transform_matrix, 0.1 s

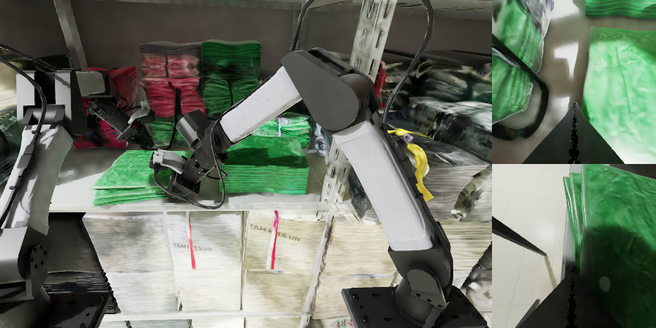R 301 157 23, 10 66 -74, 99 2 15, 0. L 530 271 60, 14 -63 -76, -99 -11 -9, 0. Camera -233 -12 413, 87 -4 -49, -4 -100 2
right matrix: -0.117 0.988 0.100 0.301 0.749 0.022 0.662 0.157 0.652 0.152 -0.743 0.023; gripper: 0.000
left matrix: 0.028 -0.989 0.143 0.530 -0.767 -0.113 -0.631 0.271 0.640 -0.092 -0.762 0.060; gripper: 0.000

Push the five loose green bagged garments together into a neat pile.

right matrix: -0.117 0.988 0.100 0.301 0.750 0.022 0.661 0.157 0.651 0.152 -0.743 0.023
left matrix: -0.009 -0.987 0.160 0.544 -0.771 -0.095 -0.629 0.269 0.636 -0.129 -0.760 0.029
